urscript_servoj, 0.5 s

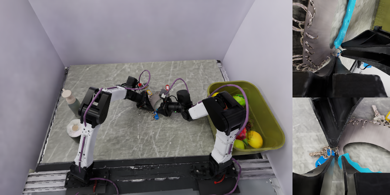R joints 20 109 40 37 -41 -19, 347 -67 32, 37 83 -42, 90 -42 -5, 14. L joints -26 135 90 -19 51 -31, 360 -30 30, -9 -83 -55, -10 -54 83, 2. Camera -141 19 881, 57 -2 -82, -6 -100 -2
servoj([0.3536, 1.9052, 0.6956, 0.6392, -0.7091, -0.3338]) # right
rq_move(213) # right
servoj([-0.4512, 2.3527, 1.5710, -0.3243, 0.8977, -0.5333]) # left
rq_move(249) # left

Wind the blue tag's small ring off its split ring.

servoj([0.4728, 1.8892, 1.0763, -0.1444, -0.4298, -0.4996]) # right
rq_move(212) # right
servoj([-0.4493, 2.3517, 1.5635, -0.3069, 0.8988, -0.5336]) # left
rq_move(255) # left
